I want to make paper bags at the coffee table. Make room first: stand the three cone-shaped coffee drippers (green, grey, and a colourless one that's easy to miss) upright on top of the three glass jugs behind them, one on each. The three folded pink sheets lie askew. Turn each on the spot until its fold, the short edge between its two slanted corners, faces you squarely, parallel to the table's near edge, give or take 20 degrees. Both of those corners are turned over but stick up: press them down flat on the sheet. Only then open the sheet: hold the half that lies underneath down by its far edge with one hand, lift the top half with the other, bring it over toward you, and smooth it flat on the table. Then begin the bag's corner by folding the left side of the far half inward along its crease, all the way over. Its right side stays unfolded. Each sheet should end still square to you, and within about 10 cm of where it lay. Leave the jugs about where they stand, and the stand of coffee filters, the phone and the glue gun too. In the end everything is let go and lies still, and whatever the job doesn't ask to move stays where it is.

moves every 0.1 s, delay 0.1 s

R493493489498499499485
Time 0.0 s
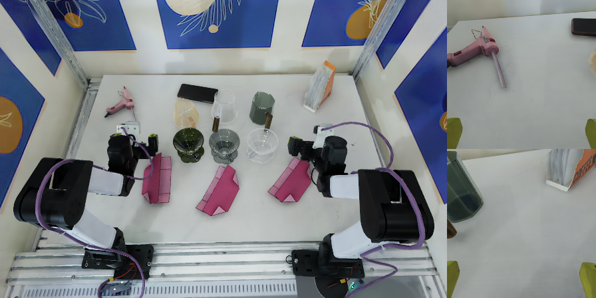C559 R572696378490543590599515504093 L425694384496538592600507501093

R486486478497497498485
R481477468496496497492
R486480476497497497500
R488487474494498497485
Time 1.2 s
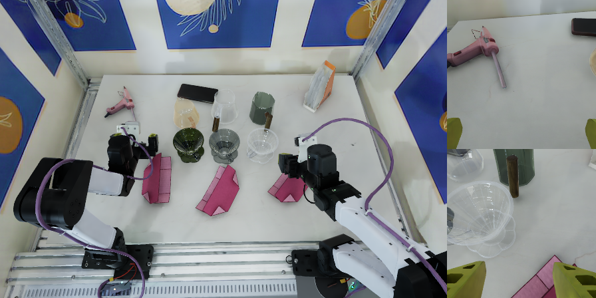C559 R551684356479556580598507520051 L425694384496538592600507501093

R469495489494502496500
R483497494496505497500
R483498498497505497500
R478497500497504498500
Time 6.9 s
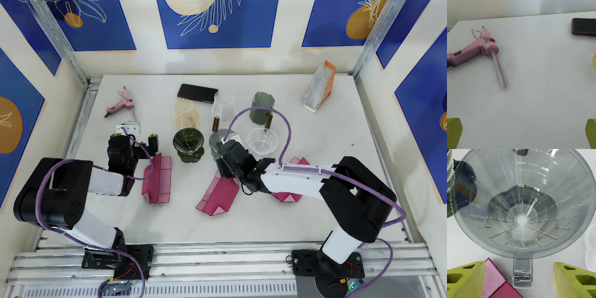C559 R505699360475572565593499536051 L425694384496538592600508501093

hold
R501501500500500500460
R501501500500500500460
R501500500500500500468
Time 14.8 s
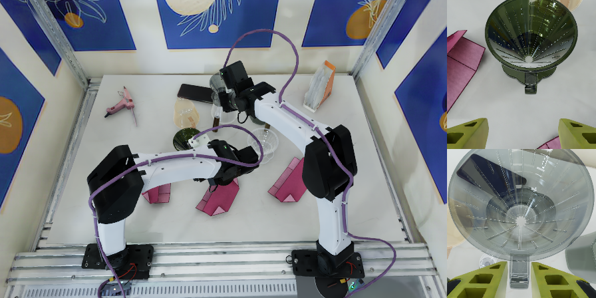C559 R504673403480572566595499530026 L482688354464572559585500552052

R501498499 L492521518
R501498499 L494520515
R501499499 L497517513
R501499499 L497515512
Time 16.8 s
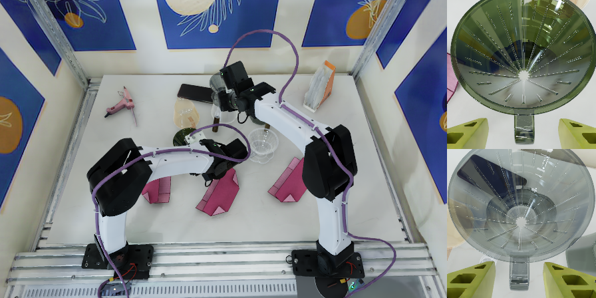C559 R504673404480572566595499530036 L478699363465571561586500550052

hold
hold
L500500499499500500460
L500500499499500500460
L500500499499500500468
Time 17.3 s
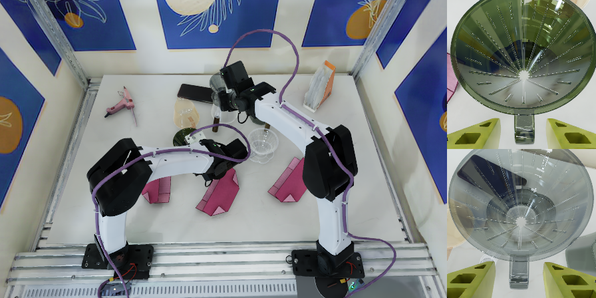C559 R504673403480572566595499530036 L477699363465571561586500550023

L500500499499500500487
L500500499499500500488
L500500499499500500488
hold
L497477498499505500490
L494453498499511500490
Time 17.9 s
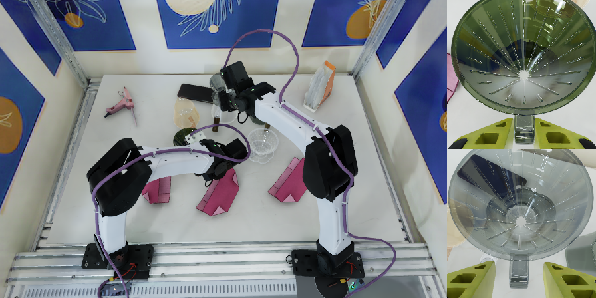C559 R504673403480572566595499530036 L477699363465571561587500550013

L491431497499516499490
L489414497501519498490
L492436497501515500490
L497464498500510501490
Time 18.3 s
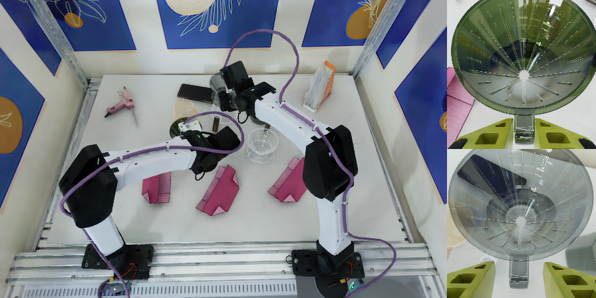C559 R504673403480572566595499530036 L475682363474572565592499539013

L502485499499506501490
L503490499500503500490
L504489501
L504489502502501497490
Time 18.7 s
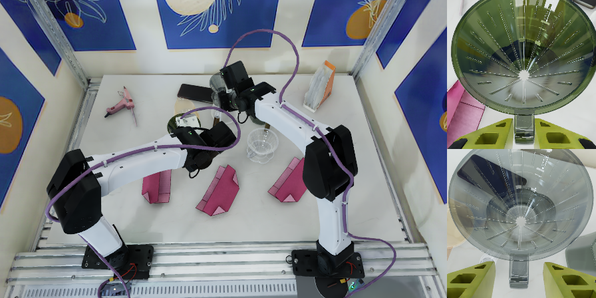C559 R504673403480572566595499530036 L474678362475572564594503533013

L505489502502501497490
L504490502502501497490
L503492501502500497490
L502494500502500498490
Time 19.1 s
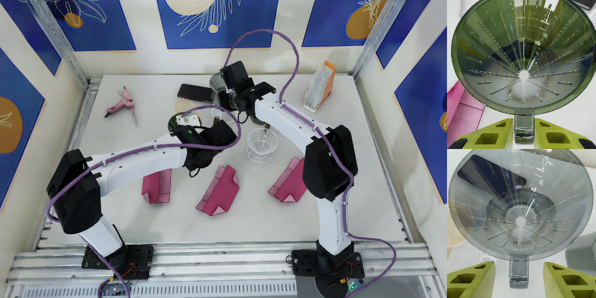C559 R504673403480572566595499530036 L474677362476572565595503532013

L501495500
L501495500
L501497500
L501499500
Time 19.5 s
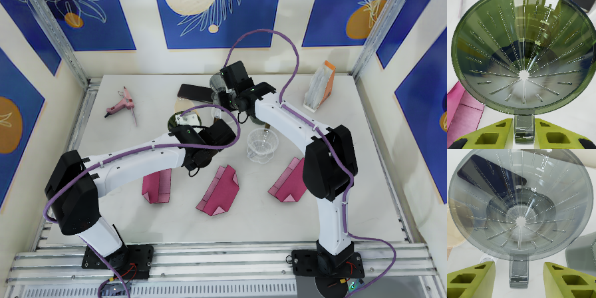C559 R504673403480572566595499530036 L474676362477572566595502532013

L501500501
hold
L496491512500505499490
L492483524500510500490
L491477532500513499490
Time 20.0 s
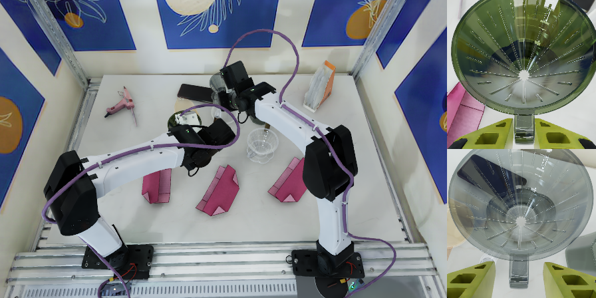C559 R504673403480572566595499530036 L474675363478572566595502530013

L491482539501516499490
L496491543501519499490
L498498544501520499490
R505494488500501500514 L499502546501521499490
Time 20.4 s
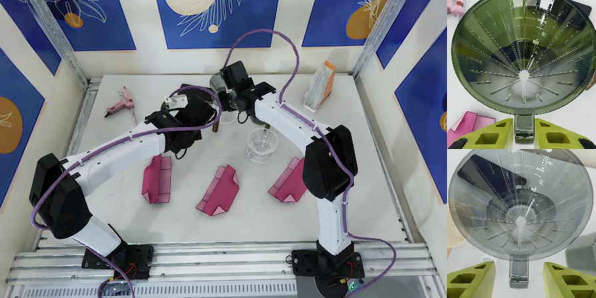C559 R504673403480572566595499530036 L467669374484572567598502521013

R510489476500503500514 L499505546501522499490
R514484468500503500508 L501507546501522499490
R512485466502511500500 L503512546501521498490
R511493465502518500500 L506516546500521498490
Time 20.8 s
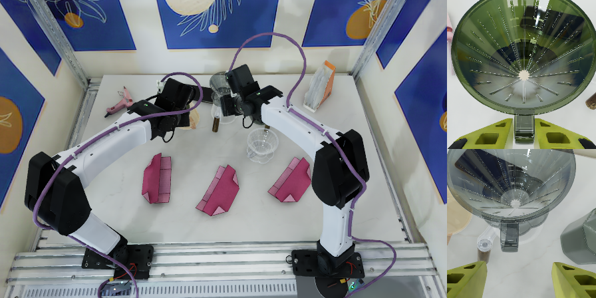C559 R509671396481573565596501528050 L461668386494573568600502507013

R510506463501524498500 L511519538501518498490
R512514463500528497500 L514519530503515497490
R517514465501531497500 L516515521504511496490
R520511465502533497500 L515514515503508496490
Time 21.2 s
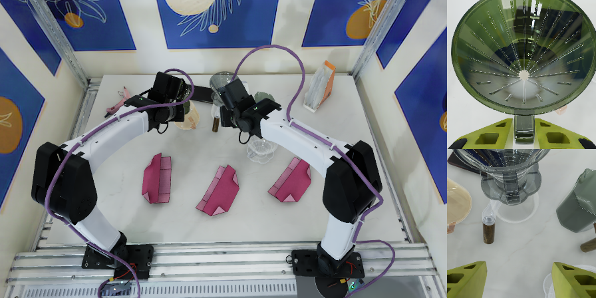C559 R509671384492574567599502510050 L459672394501574567600503495013

R522510466503534497500 L510518511502505497490
R522510467503534496500 L507522508500504498490
R522514468502534495500 L506522507500503498490
R522519470502533494500 L506519508500503498490
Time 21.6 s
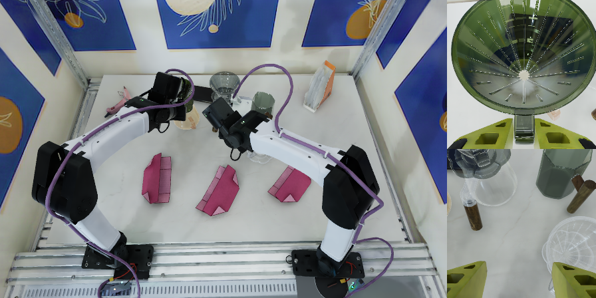C559 R511674373510574567598503482050 L461672395504572569600502492013

R520525474501533493500 L506518508500503498490
R517531477501533492500 L506517508500503498490
R514536480501532492500 L506517508500503498490
R513536481501531491500 L505515506500502498490
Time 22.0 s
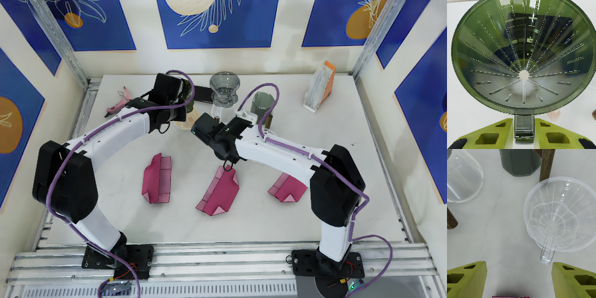C559 R514681365528575560588505453050 L461674396505572569600502491013

R515535489501527491500 L505507505
R516532495501521490500 L503502503
R516527498501516490500 L502499503
R517521501501510490500 L501499501
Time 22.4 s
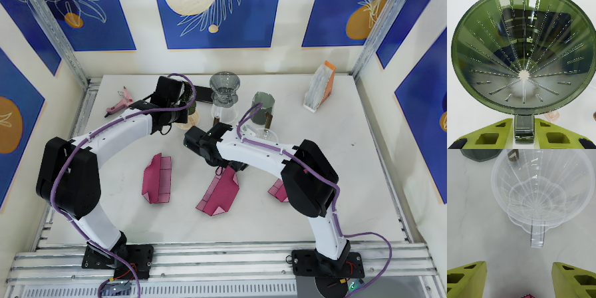C559 R514691361542576550573505432050 L462677397507572569599500489013

R517516504501505490500 L500499500
R519514506500502489500
R519515505499501489500
R517516505499500489500
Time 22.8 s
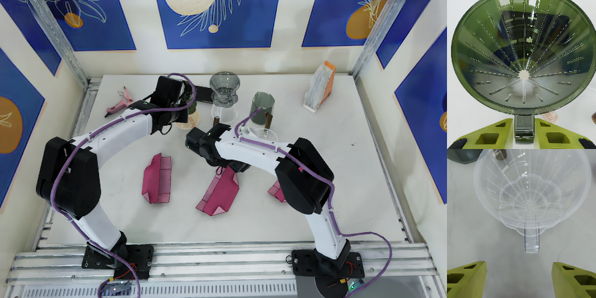C559 R517694362545576548568506427050 L463677397508572569599500489013

R515515505500499489500
R515515505499498489500
R514514504499498489500
R513511504499498489500
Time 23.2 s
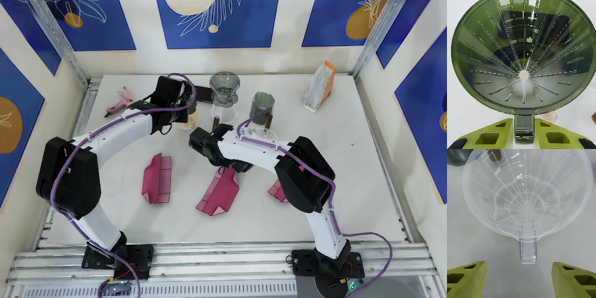C559 R519697363546576547567506426050 L463677397508572569599500489013

R511509503499497489500
R510509501499497489500
R511508501499497488500
R511507500499497488500
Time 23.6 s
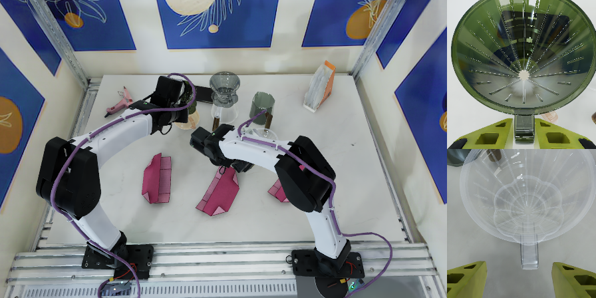C559 R519698364545576547567507426050 L463677397508572569599500489013

R511507501499497488500
R510507500498498489500
R508507499498498491500
R506504498498499494500
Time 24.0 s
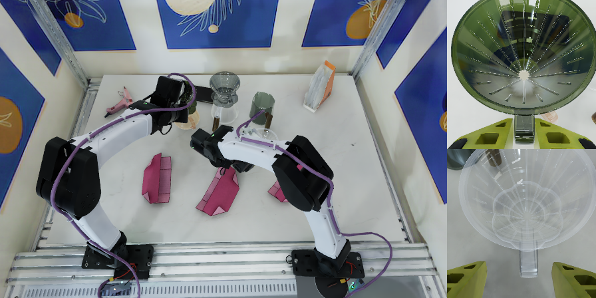C559 R520699364549573549568503427050 L463677397508572569599500489013

R504500497499500497500
R503499497
R502500498
hold
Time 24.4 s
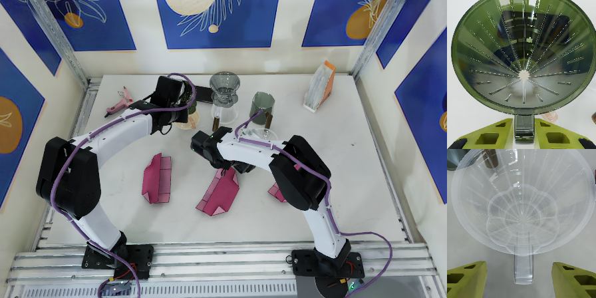C559 R522699364551571548569500427050 L463677397508572569599500489013

hold
hold
hold
R499500499499500500460 L499500500499500500525
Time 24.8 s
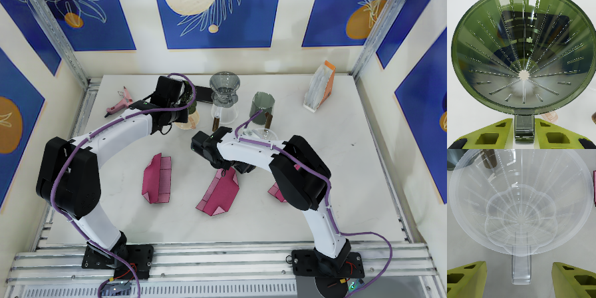C559 R522699364552571548569499427050 L463677397508572569599500489013

R499500499499500501460 L499500500499500500525
R499500500500500501468 L499500500499500500520
R498500500500500501487
R498500500500500501487
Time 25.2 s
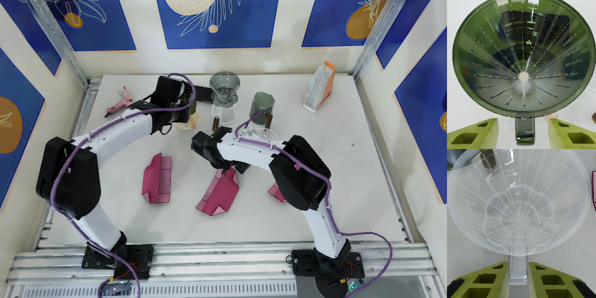C559 R522699364552571548569499427013 L463677397508572569599500489036

R498500500500500501487
R501485499500496501490
R503471498500492501490
R505459497500489501490 L501498501
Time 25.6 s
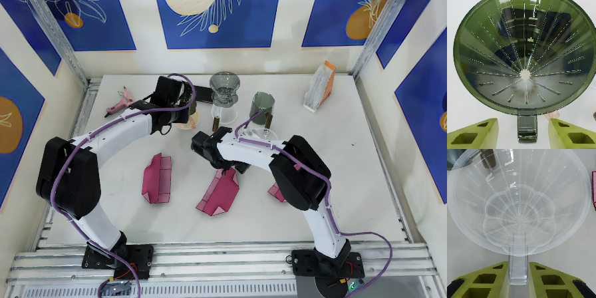C559 R522699364552571548569497428013 L462678397507573568599500489036

R504455499501490502490 L502498501
R502449503504490503490 L502498501
R503451504505491502490
R505455503505492501490
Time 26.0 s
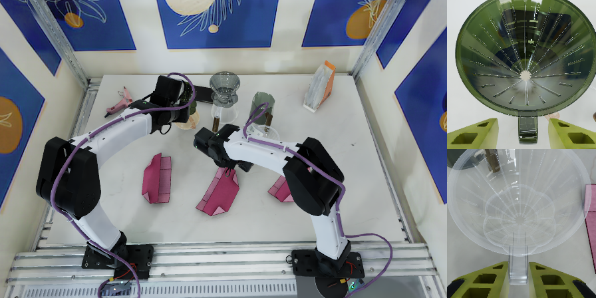C559 R523692362547573550576496435013 L462677397507572569599500489036

R506459502505493501490
R507463502505494501490
R506465503505495501490
R505467503505496501490
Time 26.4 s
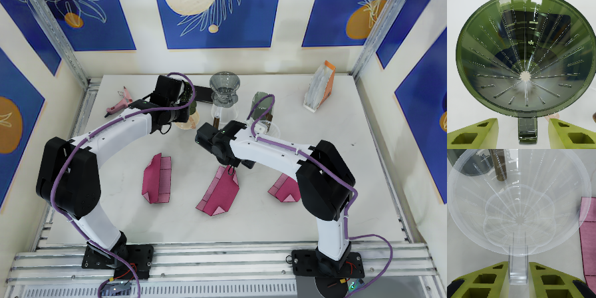C559 R523686362544573552580495440013 L462677397507572569599500489036

R505467504505497502490
R505467504506497502490
R504465505507497503490
R504466505507498504490
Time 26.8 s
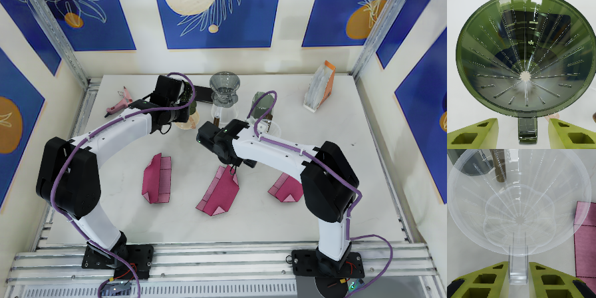C559 R524684361543574552582492443013 L462677397507572569599500489036

R503469506507499504490
R503472506507499504490
R502473506507499504490
R501473506508500504490
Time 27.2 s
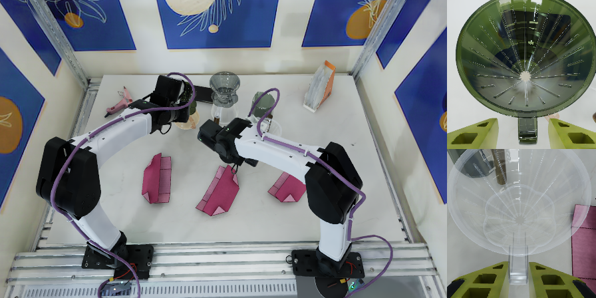C559 R525683361543574552583492444013 L462677397507572569599500489036

R502473506508500504490
R501475506508500504490
R501481506506500502490
R500489506505500501490
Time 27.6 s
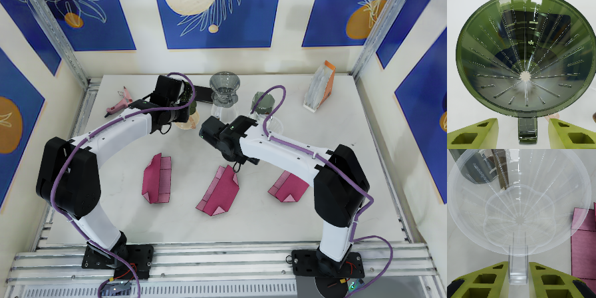C559 R525678361540574555583497444013 L462677397507572569599500489036

R499495505503500499490
R499497505
R498498504
R499500503
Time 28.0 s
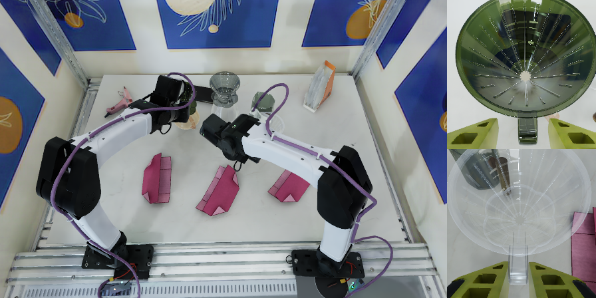C559 R525676362539572557583498444013 L462677397507572569599500489036

R499502502
R499503501
R499503501
R499503501
R499503501
R499503500
R499503500
R499503500
R499503500
R499503500
R499503500
R500502500
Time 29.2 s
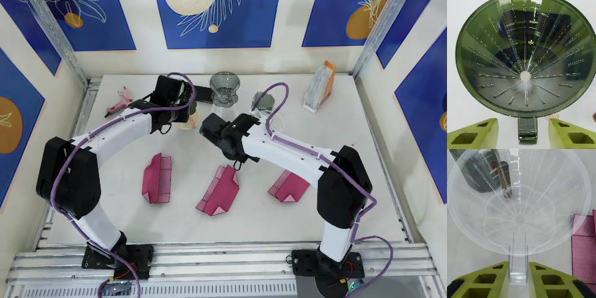C559 R525676362540572557583498444013 L462677397507572569599500489036

hold
hold
hold
R502489510500496501490 L498495488500500500511
R504478520500491501490 L496490475499500500511
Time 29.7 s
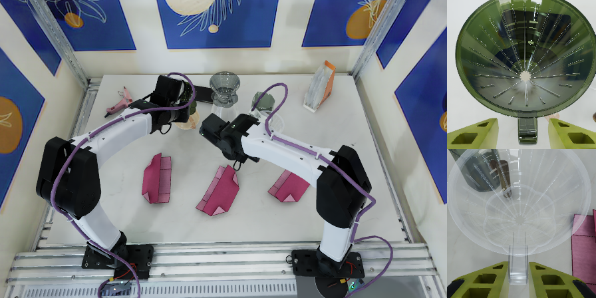C559 R525676362540572557583498445013 L462677397507572569599500490039

R506470527501488501490 L493486465498500500506
R505473534501485502490 L488489458494500498512
R503478538501482504490 L486494456491500496512
R501480541501481506490 L484504456487500495506
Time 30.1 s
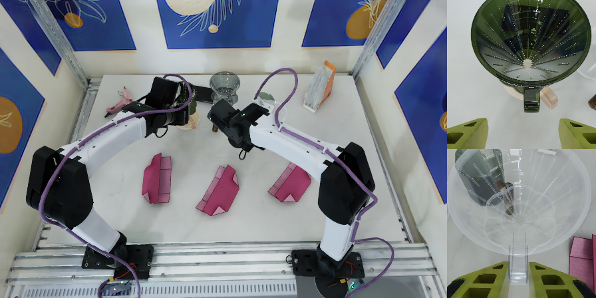C559 R530673371539571559587492451013 L460673390508574567599498490055

R499482544502480507490 L481512455483500495513
R496483545503479508490 L479514455482500495513
R493484547504478509490 L477513454481500494507
R487484536505482509490 L483510462485500495500
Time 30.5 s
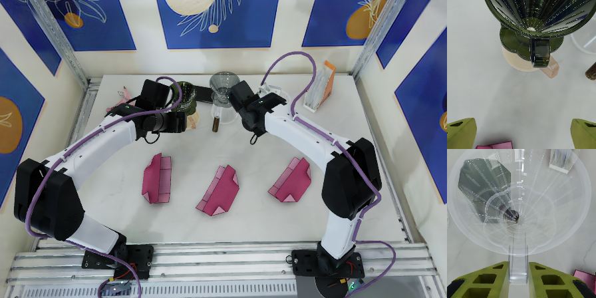C559 R536673384533573560592490463013 L456675380512581557599492491070

R484487537505482509490 L483511458484501494511
R483491540505482509490 L482513453482501494511
R481494539505483509490 L482513454482501494506
R483501534505486509490 L482516452481501493512
